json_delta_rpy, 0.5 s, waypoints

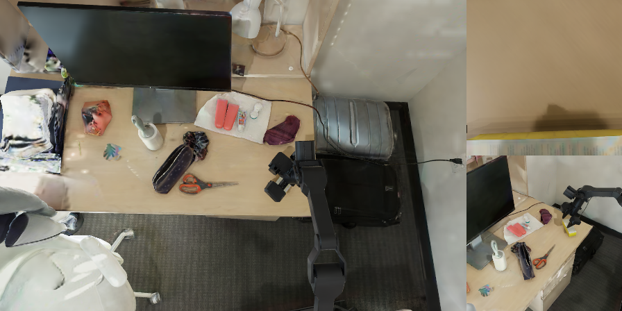R 540 -15 86, 32 29 -90, 65 -76 -1, 86. Camera 282 184 1183, 30 -5 -95, -17 -99 0

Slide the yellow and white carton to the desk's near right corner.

{"arm": {"position": {"x": -13.0, "y": -12.2, "z": 26.8}, "rotation": {"roll": 0.4, "pitch": -0.5, "yaw": -2.7}}}
